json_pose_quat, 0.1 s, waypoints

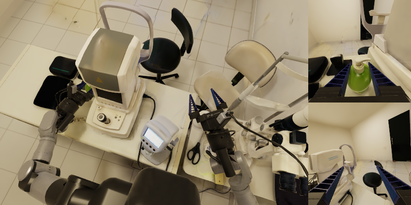R 486 -91 363, 80 55 23, 59 -78 -20, 103. L 498 498 112, 97 -18 -17, -18 -98 1, 56. Camera 139 11 1028, 35 10 -93, 28 -96 0
{"right": {"position": [0.486, -0.091, 0.363], "rotation": [0.307, -0.608, -0.121, -0.722], "gripper": 0.103}, "left": {"position": [0.498, 0.498, 0.112], "rotation": [0.060, 0.763, -0.066, 0.640], "gripper": 0.056}}

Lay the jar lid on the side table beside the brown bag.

{"right": {"position": [0.485, -0.090, 0.363], "rotation": [0.308, -0.610, -0.120, -0.721]}, "left": {"rotation": [0.053, 0.762, -0.065, 0.642], "gripper": 0.077}}
